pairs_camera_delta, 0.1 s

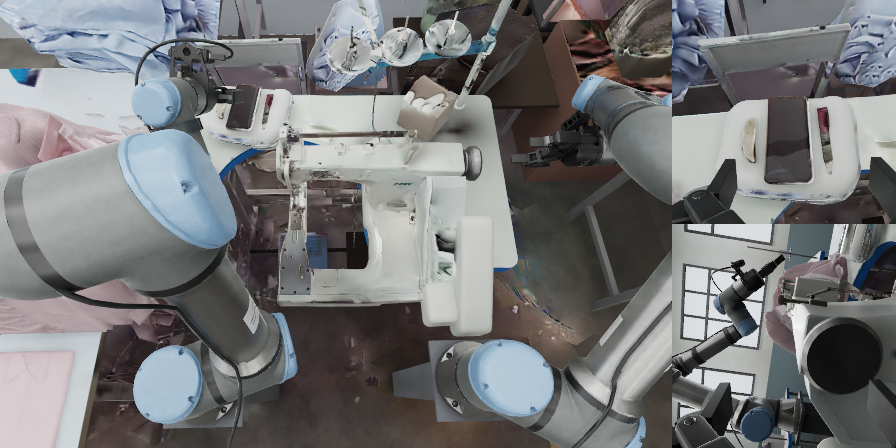R 425 -169 911, -100 2 -1, -1 23 97, 87. L -279 -315 936, 7 -38 92, 99 10 -4, 87. Camera 997, 0 -39 -92

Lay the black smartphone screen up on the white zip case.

done
